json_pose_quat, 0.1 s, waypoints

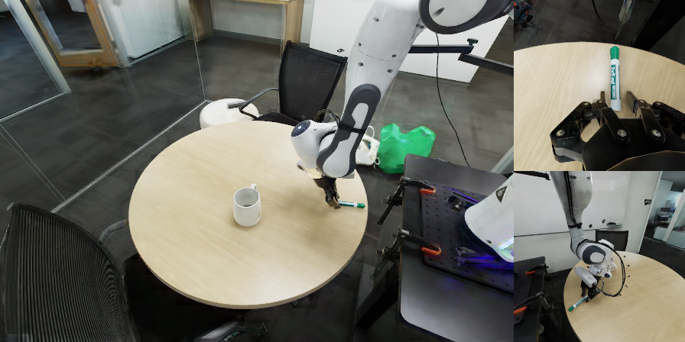R 377 -94 17, -47 -10 -88, -25 97 2, 43. Camera 404 554 741, 29 -66 -70, -92 -40 -1
{"arm": {"position": [0.377, -0.094, 0.017], "rotation": [0.246, 0.124, -0.961, 0.022], "gripper": 0.043}}

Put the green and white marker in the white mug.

{"arm": {"position": [0.379, -0.094, 0.016], "rotation": [0.237, 0.108, -0.965, 0.030], "gripper": 0.003}}
